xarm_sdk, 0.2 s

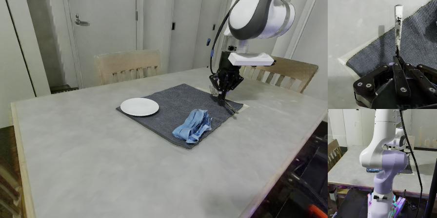R 496 -45 59, 0 0 -100, 43 90 0, 6. Camera 186 518 314, 66 -58 -48, -63 -77 7
arm.set_servo_cartesian([496.0, -44.5, 58.7, 179.9, -0.1, 154.5])
arm.set_gripper_position(55)

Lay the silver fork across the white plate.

arm.set_servo_cartesian([495.8, -43.7, 61.1, 180.1, -0.1, 154.5])
arm.set_gripper_position(4)
